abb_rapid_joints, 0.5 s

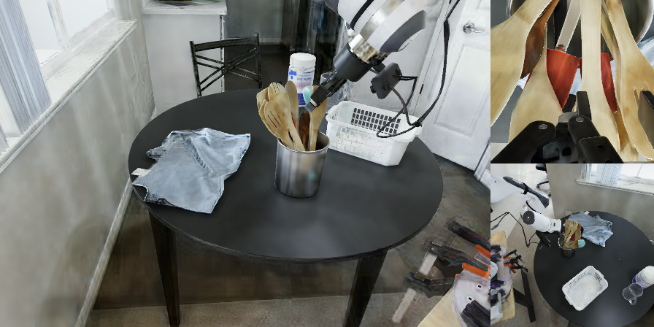R joints 29 10 -17 -136 88 174 -90, 572 51 274, 51 17 -85, -32 95 1, 38. Camera 70 654 607, 65 -51 -56, -60 -80 2
MoveAbsJ [28.8,10.4,-17.0,-136.4,87.6,173.7,-89.7], vmax, fine, tool0;
g_MoveTo 38.2;

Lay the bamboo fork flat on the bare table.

MoveAbsJ [27.7,17.3,-16.7,-130.9,96.7,172.0,-98.1], vmax, fine, tool0;
g_MoveTo 38.3;
